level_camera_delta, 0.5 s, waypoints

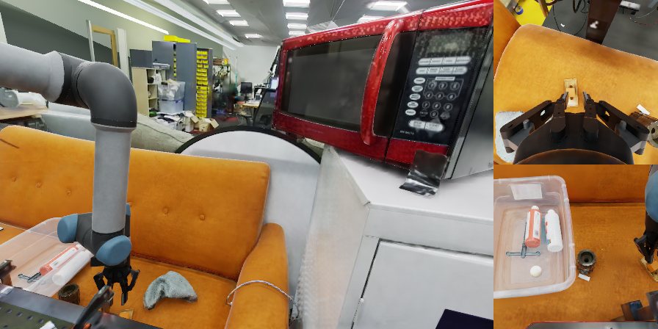R -361 695 583, 9 92 -39, -99 4 -15, 31. Camera 788, 3 34 94, 100 -8 0

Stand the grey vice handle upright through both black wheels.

R315416561516552478500
